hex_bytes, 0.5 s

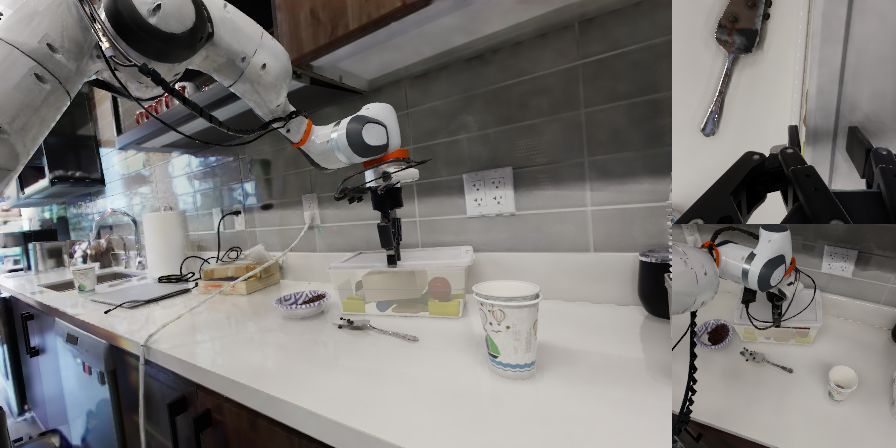R 120 131 767, 0 100 0, 37 0 93, 39. Camera 268, -1 5 100, 99 11 0

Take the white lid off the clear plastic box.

8017FE7FF7FA7FB7FEFFF
